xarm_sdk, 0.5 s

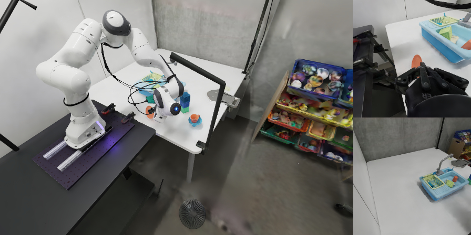R 360 -160 99, 31 75 -58, 90 -42 -7, 2. Camera -265 -733 848, 60 36 -71, 51 -86 -1
arm.set_servo_cartesian([360.0, -159.6, 99.1, -173.2, -54.3, 59.3])
arm.set_gripper_position(18)

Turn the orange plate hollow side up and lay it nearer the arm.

arm.set_servo_cartesian([376.7, -97.4, 107.2, -142.9, -43.4, 21.1])
arm.set_gripper_position(2)
